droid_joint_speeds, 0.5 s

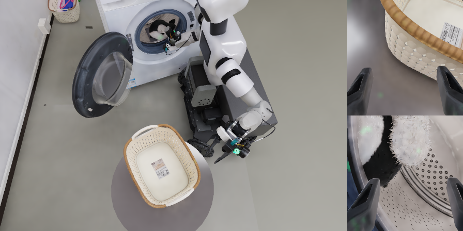R joints 26 -21 -9 2 -61 12 56, 116 -408 418, 23 -88 -41, 59 -21 78, 41. L joints 46 47 77 -24 -75 18 61, 149 471 673, 72 43 -55, 61 -77 19, 41. Camera 360 616 1438, -13 -40 -91, -97 23 4

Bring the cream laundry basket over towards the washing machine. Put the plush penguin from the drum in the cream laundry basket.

[-0.11, -0.15, 0.09, 0.13, -0.02, 0.56, 0.08, 0.00, -0.12, 0.95, -0.41, 1.04, -0.08, 0.46, 0.08, 0.00]
